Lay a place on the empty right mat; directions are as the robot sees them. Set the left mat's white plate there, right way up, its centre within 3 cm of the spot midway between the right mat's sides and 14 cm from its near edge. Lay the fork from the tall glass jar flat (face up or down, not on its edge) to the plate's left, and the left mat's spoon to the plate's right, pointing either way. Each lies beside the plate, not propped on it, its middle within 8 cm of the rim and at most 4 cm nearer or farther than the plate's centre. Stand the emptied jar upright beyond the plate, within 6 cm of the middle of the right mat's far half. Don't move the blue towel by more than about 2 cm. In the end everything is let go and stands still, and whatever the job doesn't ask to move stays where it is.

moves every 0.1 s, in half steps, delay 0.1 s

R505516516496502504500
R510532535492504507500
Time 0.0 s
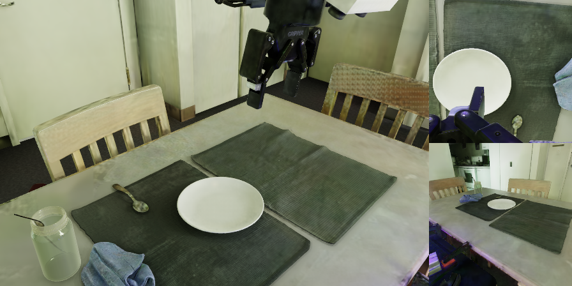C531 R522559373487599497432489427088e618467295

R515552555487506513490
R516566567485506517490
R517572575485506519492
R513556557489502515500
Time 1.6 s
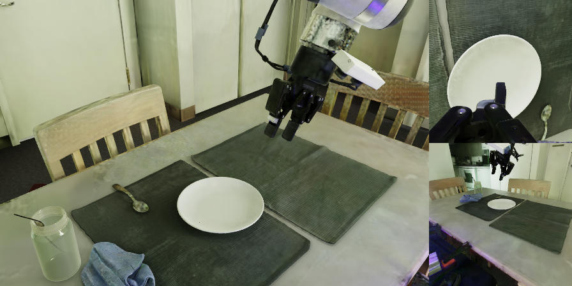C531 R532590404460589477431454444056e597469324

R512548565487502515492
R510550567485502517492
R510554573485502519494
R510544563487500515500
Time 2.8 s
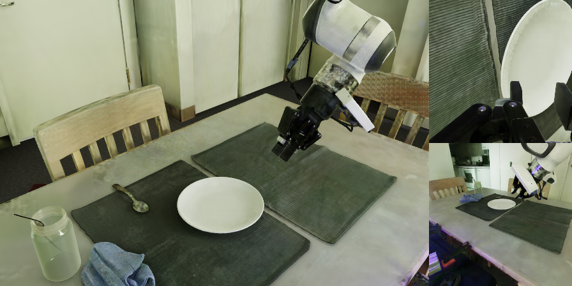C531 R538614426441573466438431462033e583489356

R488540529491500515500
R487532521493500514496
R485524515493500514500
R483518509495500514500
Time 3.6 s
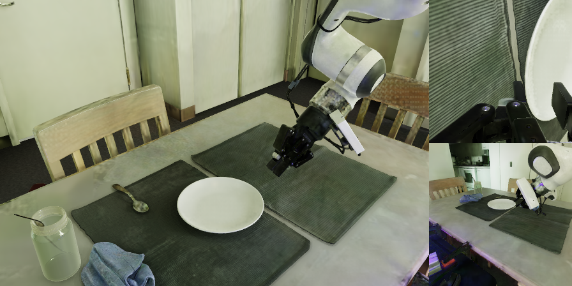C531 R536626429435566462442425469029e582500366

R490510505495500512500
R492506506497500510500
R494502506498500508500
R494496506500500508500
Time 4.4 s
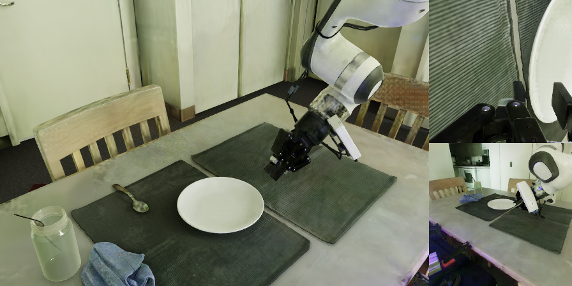C531 R535628429433563461444422470029e582503368

R500498504
hold
hold
hold
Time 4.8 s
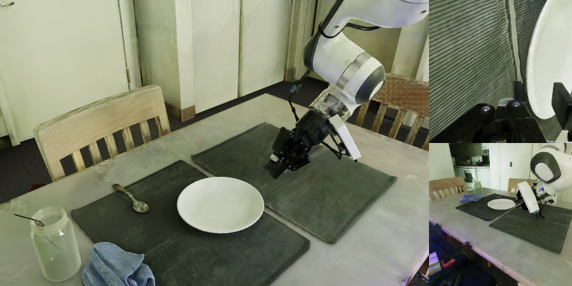C531 R535628430431561461446421470029e583503369

hold
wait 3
R491506491500500502500
R479514485498500506500
R471520478495500510500
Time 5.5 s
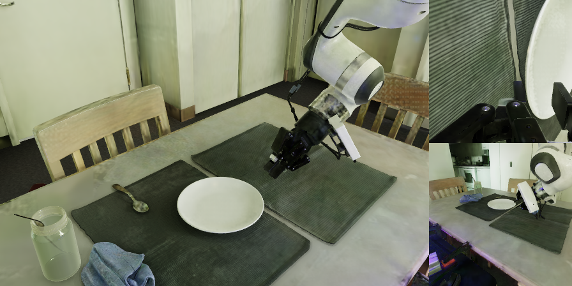C531 R534628430431561461447421471029e583504369

R468526474493500512500
R466536472496500508492
R464544474498500504492
R463542476500500502493
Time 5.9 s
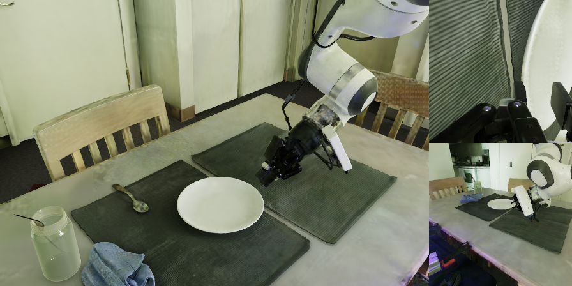C531 R528632426428556459451417473024e582506370

R463538480
R469532486
R471526488
R478520493504500494500
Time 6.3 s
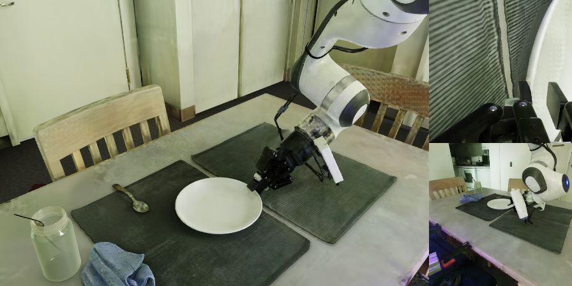C531 R523636422427554458453416474020e580509371

R482516495504500494500
R488516497504502494500
R492518500504502494500
R494520500502502494492
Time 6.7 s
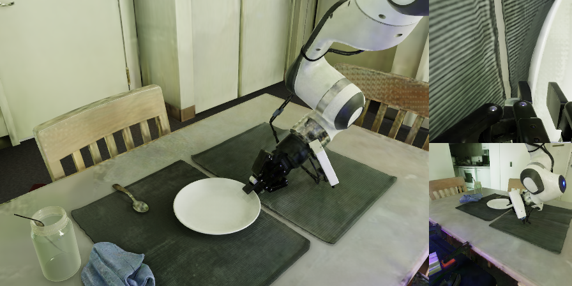C531 R521636421427554458453416474020e579510371

R496522498502500494492
R498520500504500494494
R498516502504500494500
R498514504504500494488
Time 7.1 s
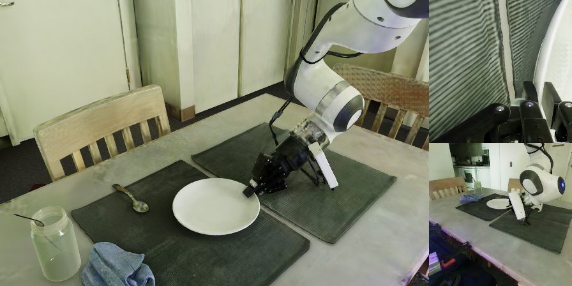C531 R521638421427554458453416474012e579510372

R498512504504502494488
R498512504504502494490
R498512502504502494494
R498512502504502494494
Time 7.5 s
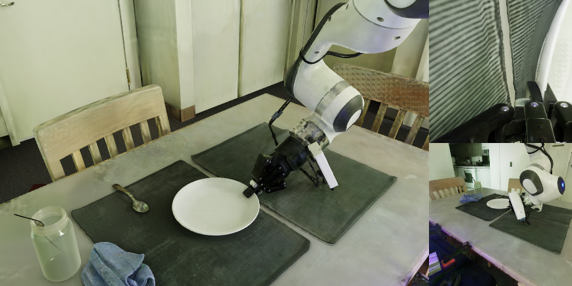C531 R520638421427554458453416474006e579510372

R500512502504500494494
R502512502504500494494
R502512502
R502512502
R502512502
R504504502
R504496500
R504468500
R504442500
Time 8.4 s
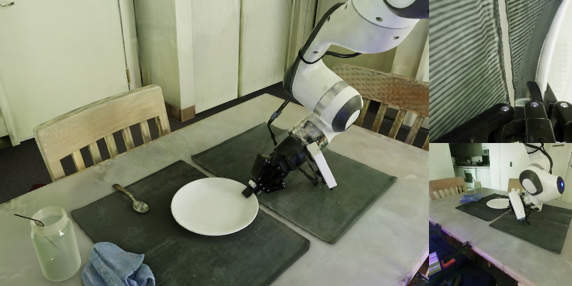C531 R520638421427554459453416474006e579510371

R504416500
R508398494
R513410487
R513430481494502498494
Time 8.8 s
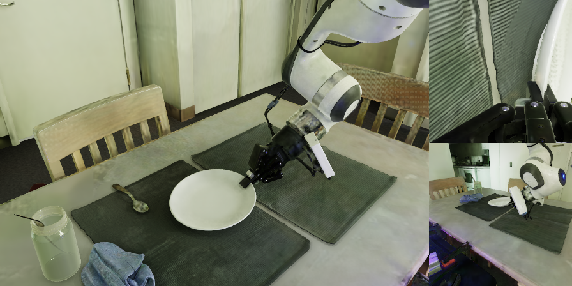C531 R518631424427556460452417470006e579507369

R516450475492502498494
R516466473492500498494
R514470475492500498494
R511470479492500498494
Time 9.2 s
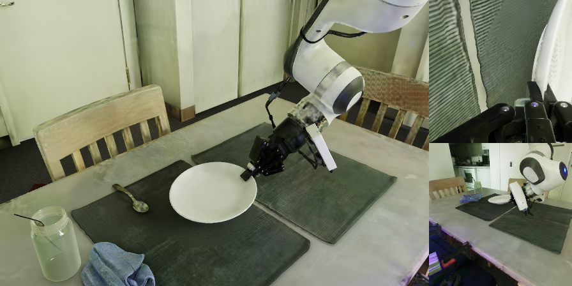C531 R519628424427557461452418470006e580503367

R509468483494500500494
R505472486
R503480490
R500490494
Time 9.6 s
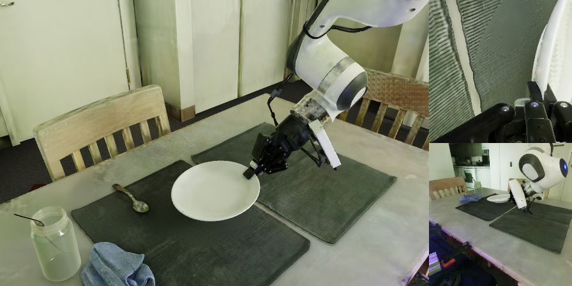C531 R520625422428557460451418472006e580501366

hold
R500504500
R500506502
R498506504
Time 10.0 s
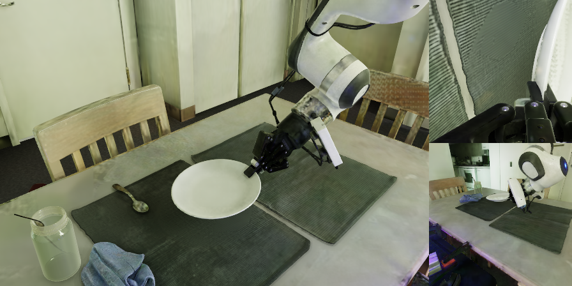C531 R520623421428556459451417473006e581499365

R498506504
R498506504
R521506513
R543506523
R568504534
R582504543
R587502549
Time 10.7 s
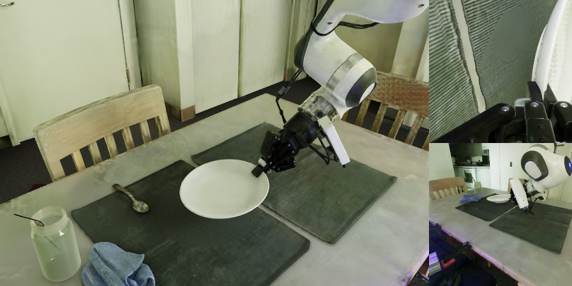C531 R526623422429557459450418474006e582500366

R589504552
R587504551504498504494
R585506549504498504494
R585506549504496504494
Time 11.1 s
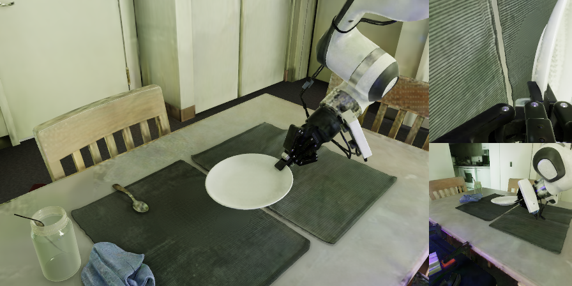C531 R541623428428557460449418475006e587501369

R585508549504496506494
R585508551504496506494
R587508551504496506494
R589510552504496506494
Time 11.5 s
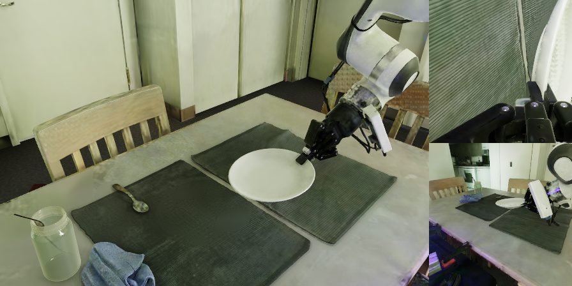C531 R554623434428557460448418475006e592504372

R587508551504496506494
R587510551504494506494
R587512551504494504494
R587514551504494504494
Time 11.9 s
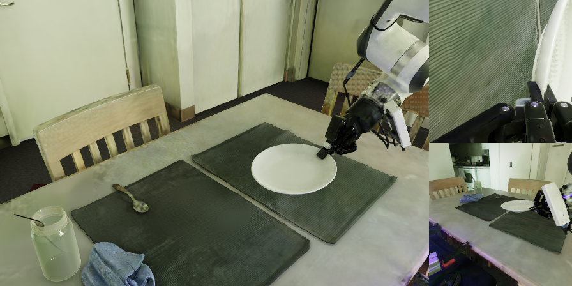C531 R568622439428557460449418475006e598508375

R579532549504496504494
R568546542504496506494
R554556537504494506494
R534548528504494506494
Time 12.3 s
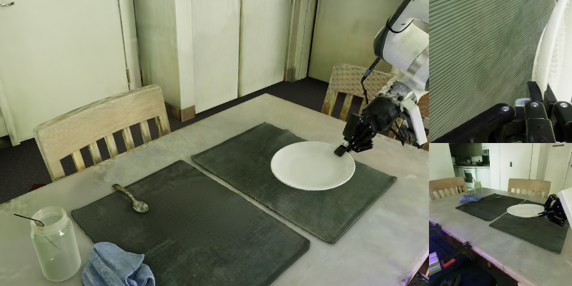C531 R580625445428557460448418476006e604514379

R517548521506494506494
R505542516506494506494
R499534514506494506494
R497532514506496506494
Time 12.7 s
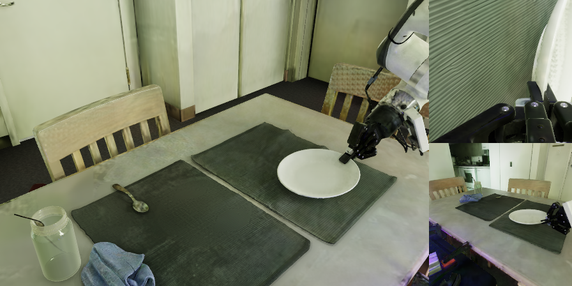C531 R583631446429557459448418475006e606520381

R497528512506496506494
R497524512506498506494
R497524514506498506494
R497526514506498506494
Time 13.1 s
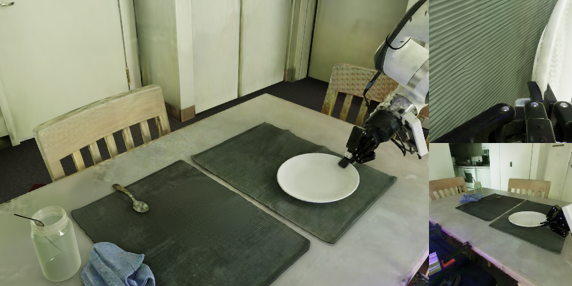C531 R583634446429557458448418475006e606522382

R497528514506498506494
R499530514506498506494
R499534512506498506494
R499532512506500506514
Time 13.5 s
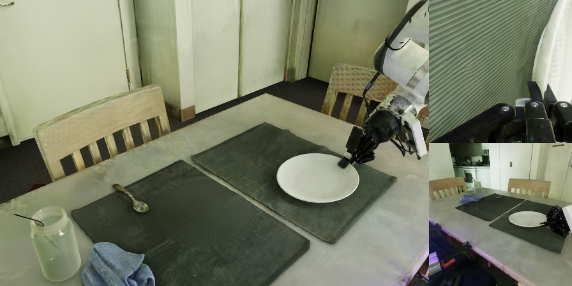C531 R583634446429557458449418475006e606523382

R499530512506500506514
R499528512506500506514
R497526514508500504505
R497522516508500504500
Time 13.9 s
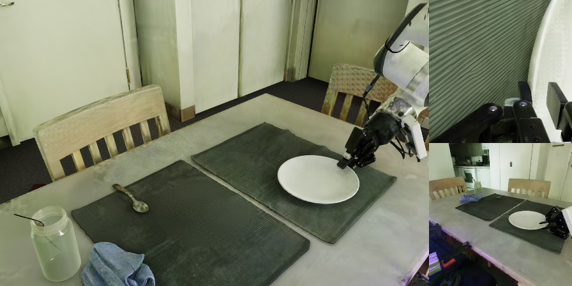C531 R583636446429556458449417476020e606525383

R497520516508500504500
R499520514508500504500
R499518512506500502500
R501512510
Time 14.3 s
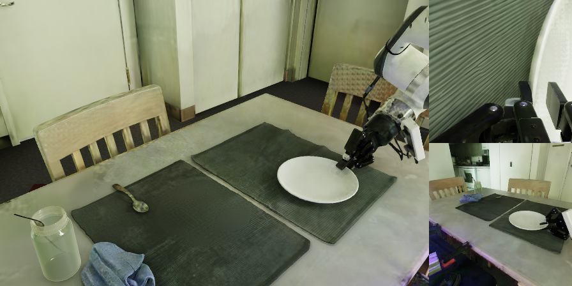C531 R583637447428556458451417474020e607526383

R500508506
R500504504
hold
hold
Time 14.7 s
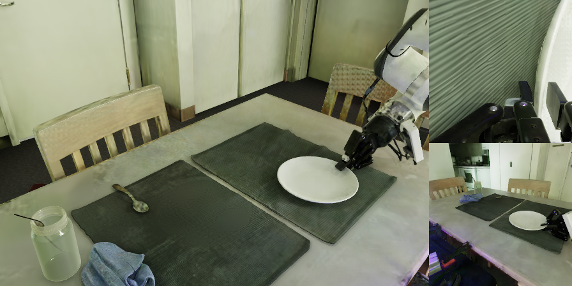C531 R583638448428556459451417472020e608527384

hold
hold
hold
hold
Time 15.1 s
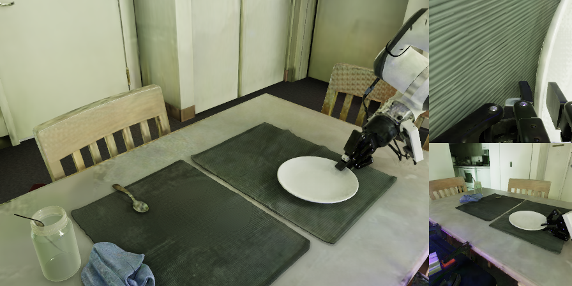C531 R583638448428556459451417472020e608527384

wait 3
R518486507
R537472516
R545444521502500498500
R549416519502500496500
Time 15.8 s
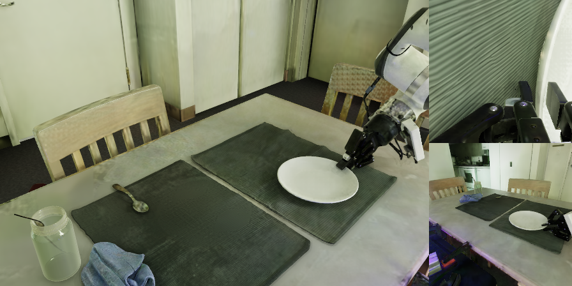C531 R584637449428557460451418472020e608526383

R522382503505498490505
R493354486509496485505
R452370469509496483508
R425402453509498481500
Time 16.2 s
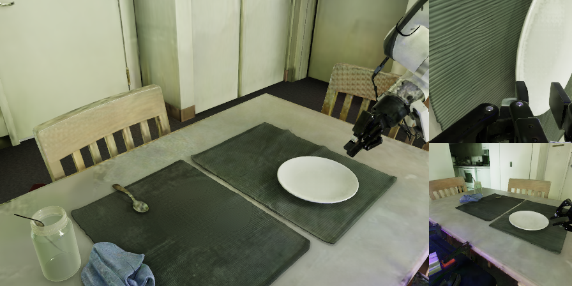C531 R588625454430562464448421466025e608520381

R409438442509500479500
R433468442505500482500
R438482440503500484500
R439484444505502484500
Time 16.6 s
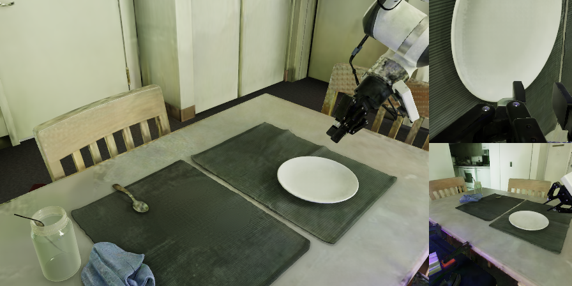C531 R574616452436569467443428460029e599505374

R433486448505502484500
R445482455505502486500
R437478456505502488506
R432478458507504486506
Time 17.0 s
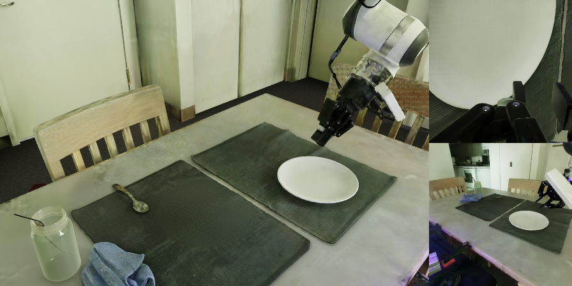C531 R564617447440574470439433457029e593499369

R422480457507504486505
R436480460505504488500
R432478460507502488500
R430480460507502488500
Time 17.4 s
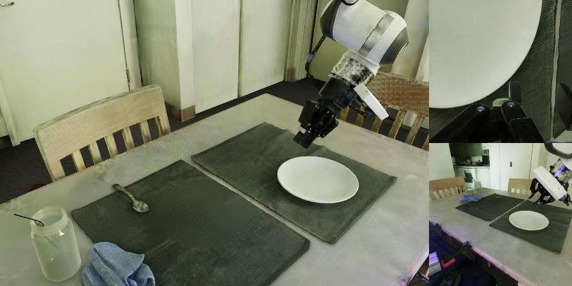C531 R553617444445579473436439454035e588495364

R422480459509504489500
R440480462505504490500
R436480460507504488506
R434480462507502488506
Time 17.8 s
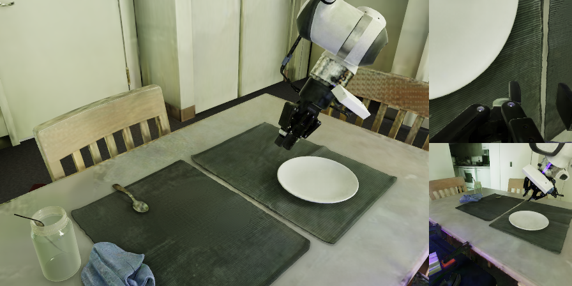C531 R541616441449583477433445451036e583492359

R424482461509502487505
R440482464507502488500
R438482464507502488500
R436482464507502488500
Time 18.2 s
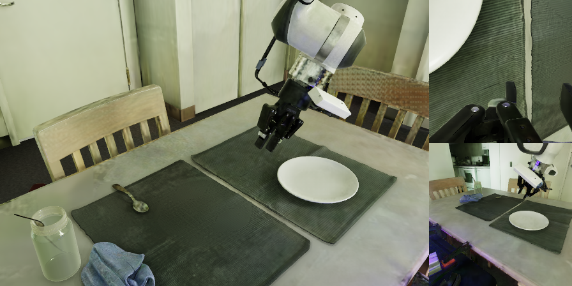C531 R530616438452586481430450448041e579490355

R430482464509502487500
R446482467507502488500
R440484464507500486506
R438484466507502486506
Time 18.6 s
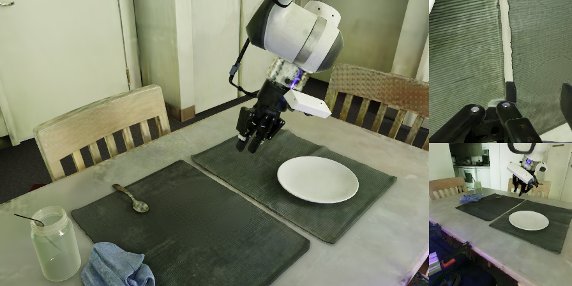C531 R518616435457589485428456446042e575489351

R428484466509502487505
R444484471507502488500
R440484470507502488500
R436484472509502487500
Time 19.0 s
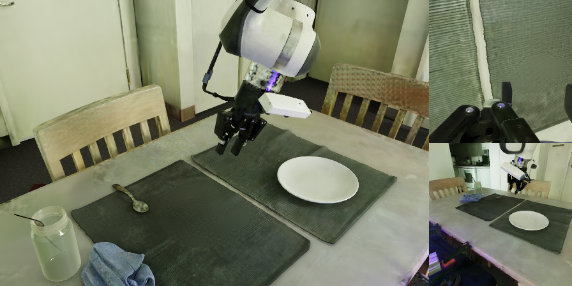C531 R507615432462592489426463444047e570489348

R425484473509502487500
R437484480507500488500
R433486482509500489506
R429490488509502489506
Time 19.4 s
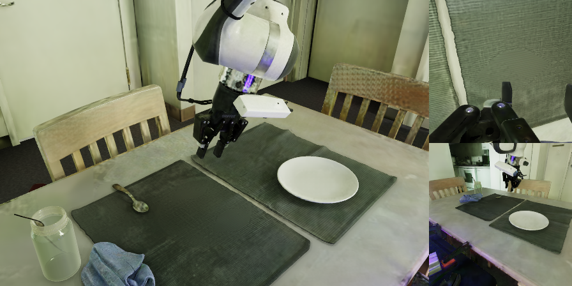C531 R497614427467594493425469442048e566489344

R421496487511502487505
R436500492509502489500
R432504494509502487500
R428506496511502485500
